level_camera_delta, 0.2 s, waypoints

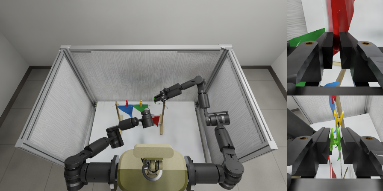R 82 1029 660, -82 57 -8, 5 21 98, 15. L 17 1199 591, 5 93 37, -7 37 -93, 8. Camera 1543, -1 83 56, 100 1 0

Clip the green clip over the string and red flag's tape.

R500500500500500500499 L506467508504493497492
